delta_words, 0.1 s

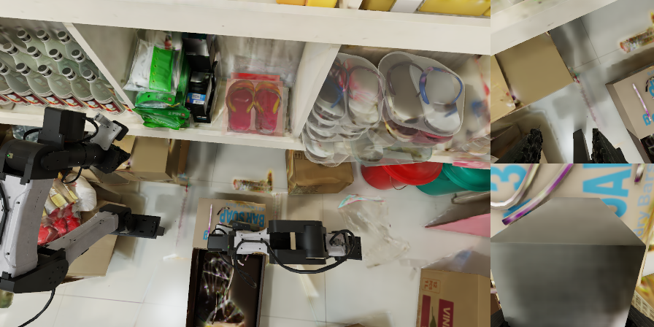R -5 983 67, 3 96 27, 16 -27 95, 47. L -351 634 263, 23 89 39, 86 0 -50, 35. Camera 1233, 1 94 35, 100 -1 0

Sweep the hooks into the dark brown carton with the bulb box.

R right 12 down 12 near 56 cw 4 tipright 3 close 46 L right 0 open 1
